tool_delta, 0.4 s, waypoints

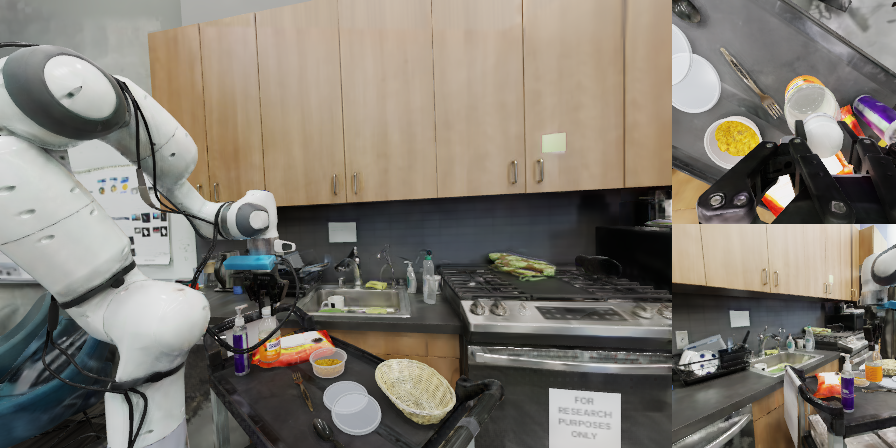R -209 274 776, 1 100 0, -95 1 30, 35. Camera 495, 0 4 100, 100 5 0

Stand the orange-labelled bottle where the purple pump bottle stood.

R346532500499500520466
